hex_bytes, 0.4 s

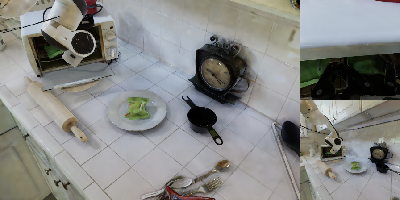R -300 567 998, -27 48 84, 95 1 31, 72. Camera 659, 0 67 74, 100 0 0

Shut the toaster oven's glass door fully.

7FD8027DB8008008002CD
